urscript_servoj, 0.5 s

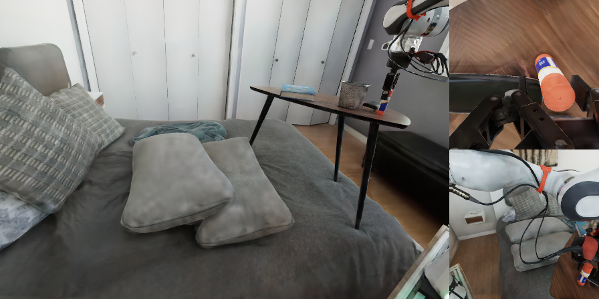R joints -51 18 5 -92 -1 109 -56, 450 -465 47, -1 1 -100, -22 98 2, 52. Camera 66 637 239, 71 -54 -45, -58 -81 6
servoj([-0.8827, 0.3221, 0.0916, -1.6114, -0.0212, 1.9082, -0.9812])
rq_move(106)

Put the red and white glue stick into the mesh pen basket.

servoj([-0.8837, 0.2969, 0.0878, -1.6572, -0.0184, 1.9462, -0.9904])
rq_move(230)
